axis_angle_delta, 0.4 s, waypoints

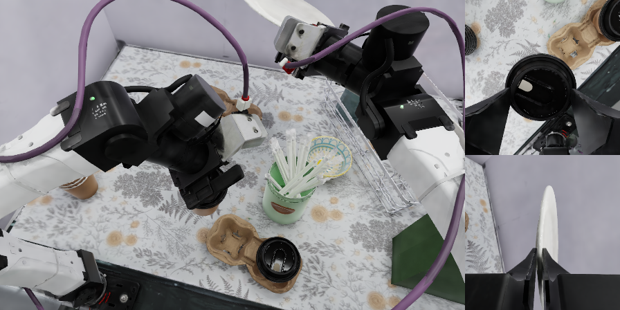R 437 -9 405, 53 85 -4, 48 -25 84, 5. L 205 85 254, 35 -37 -86, -79 -60 -6, 70. Camera -31 -23 750, 51 13 -85, 24 -97 0

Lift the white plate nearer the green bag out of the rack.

right position: 0.8 4.8 -3.9; rotation: -0.65 -0.76 0.04 13.9; gripper: 0.0
left position: -1.8 -4.0 -3.7; rotation: -0.29 0.26 -0.92 9.3; gripper: 6.8
